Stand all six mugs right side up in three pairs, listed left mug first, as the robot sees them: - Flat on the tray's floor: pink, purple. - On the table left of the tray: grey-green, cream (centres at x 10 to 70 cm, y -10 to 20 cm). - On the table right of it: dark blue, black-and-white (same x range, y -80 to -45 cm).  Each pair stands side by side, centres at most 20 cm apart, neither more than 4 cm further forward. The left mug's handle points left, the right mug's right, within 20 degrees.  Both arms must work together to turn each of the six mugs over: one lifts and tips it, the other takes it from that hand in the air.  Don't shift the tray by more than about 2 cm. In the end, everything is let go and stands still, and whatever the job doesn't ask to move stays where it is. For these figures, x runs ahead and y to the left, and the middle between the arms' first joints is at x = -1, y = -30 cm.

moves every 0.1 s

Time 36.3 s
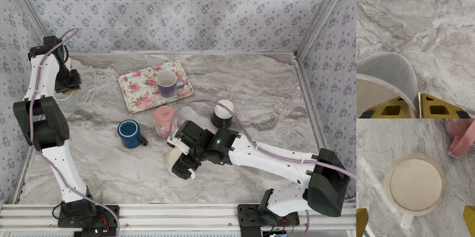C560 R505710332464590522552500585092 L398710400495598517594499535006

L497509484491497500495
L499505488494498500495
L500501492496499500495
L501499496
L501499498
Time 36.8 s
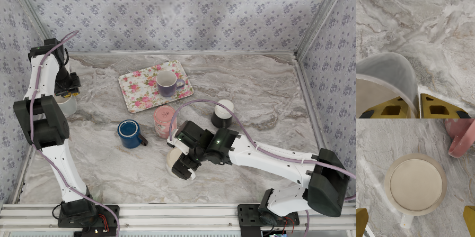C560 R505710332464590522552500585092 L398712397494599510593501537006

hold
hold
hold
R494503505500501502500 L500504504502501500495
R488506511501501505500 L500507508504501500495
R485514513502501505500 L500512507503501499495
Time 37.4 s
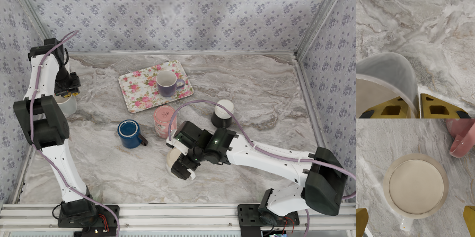C560 R504712332464591522552500585092 L398712397494599511593501537006

R483519514502501506500 L500518506
R484522512501500504500 L501520504
R484523512501500504500 L501521503
R486519511501500504500 L501519502500500498495
R489517509500500503500 L501517501
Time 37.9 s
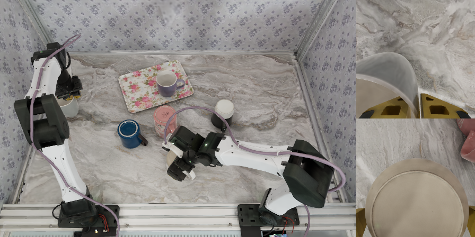C560 R501723334466592521552500585092 L398717397494599510593502537006

R490511508501500503500 L501513502
R491508507501500503500 L501511502
R493505506501500503500 L501508502501501498527
R495503505501500503500 L501508502501501498527
R496501505 L503504495498501497520
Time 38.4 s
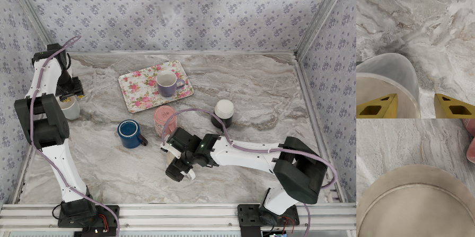C560 R500727335466592521552500585092 L397718397494599510593502537031

R497501504 L506501487495501496500
R497500503500500502460 L507485500502504496500
R497499502500500502460 L508469515510507496500
R501499500499500500460 L518458512517512495500
R504499498498500499460 L527454502521517494500
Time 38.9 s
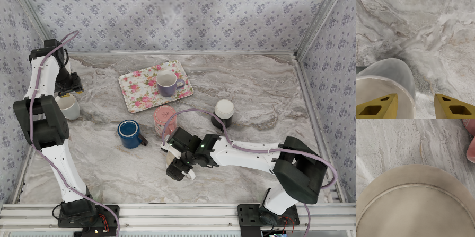C560 R500727335466592521552499585088 L398712399496599517594498533031

R508494494496500498460 L538458486522521493500
R511490489493500497490 L544459483525523492500
R503472490490502503490 L547465484527525492500
R497455490487504508490 L551470485528526492500
R492445496483509515490 L553474484528527491507
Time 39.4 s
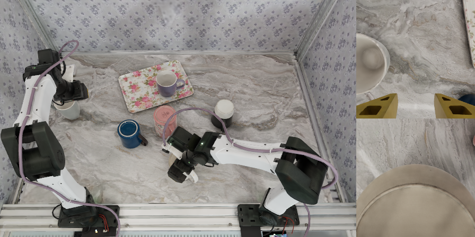C560 R502725332470594513553505585088 L411702387509592538598486511033

R485437505482514522490 L553473484529528491507
R484437512481518526490 L553472484530528491512
R485440512479518527490 L553471483531528492508
R486443510478518527490 L554471482531528492511
R486443510477518527490 L553471481531528491507
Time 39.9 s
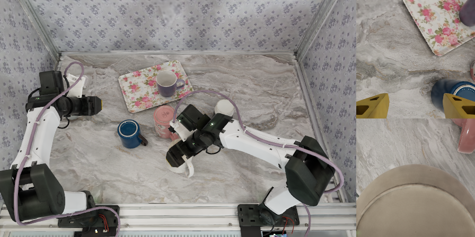C560 R501713337455589501569534564088 L426696376529577556596478481049

R485440511478518529490 L553470481531528491505
R485438511478518530490 L552470479531528492500
R485437512478518530490 L552469478532528492500
R484434514479518531490 L551468477532528492500
R483430516481517532490 L551468476532528492500
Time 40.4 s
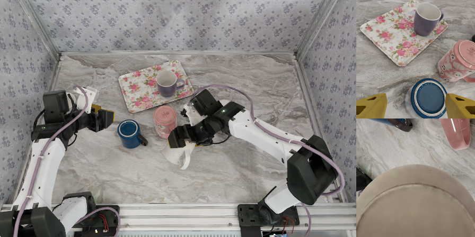C560 R502705342438578492574562528088 L442690366551556566585480451052

R483428518482517533490 L550468475533527492500
R483426520484517534490 L549467473533527493500
R484424521485517535490 L548466471534526493500
R486423520485517535490 L547465471534526493500
R488425518485516534490 L547466469534526493500
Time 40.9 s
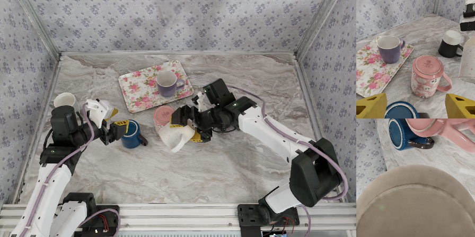C560 R500694350420560496560579488088 L458683356571531563567495426052

R492430515484516533490 L545467467533525492500
R494432514484515533490 L544467465533525492500
R497436512487513531490 L542472464530524492500
R498436511490512529490 L541476463527524492500
R499440507494508526490 L535482467522521493500
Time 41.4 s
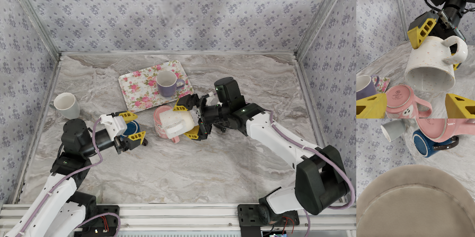C560 R500687355409542506534581452088 L474678346588510547545515412052

R499443503498505523490 L529486470518519494500
R500449500503502520490 L521491477513514495500
R500453499506500517490 L516495480509512497500
R500455498509498515490 L510498485506509498500
R499455499511496513490 L506498488506507498500
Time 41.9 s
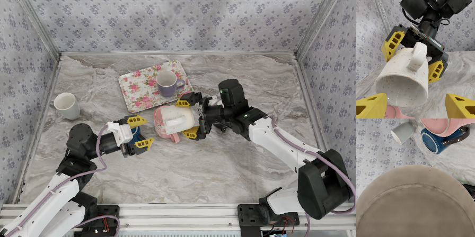C560 R500684356407535510523577440088 L480675341593503537535522409052

R499455498513496513490 L504497489505506498500
R500456498513495512490 L504498489505505498500
R500456498514495512490 L504499489505505498500
R499460498513495511490 L504499489504505498500
R497468499512496509490 L503499491503505499500
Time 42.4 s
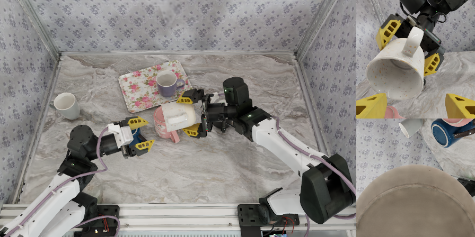C560 R501678355405529510518581444088 L480676339594502534533523408052

R497478501509497506490 L502497494503503499500
R497486503506499504490 L501498496
R498491503504500502490 L501500498
R499494504
R500496503
